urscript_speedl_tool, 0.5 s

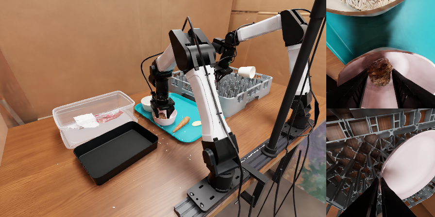R 314 354 943, -10 96 26, -44 -28 86, 3. L -6 450 689, 1 100 -1, 95 -1 31, 50. Camera 475, 0 50 87, 100 1 0

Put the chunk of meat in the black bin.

speedl(in_tool([-0.001, -0.003, -0.001, 0.00, 0.01, 0.01]), a=5) # right
rq_move(177) # right
speedl(in_tool([0.000, 0.000, 0.000, 0.00, 0.00, 0.00]), a=5) # left
rq_move(255) # left
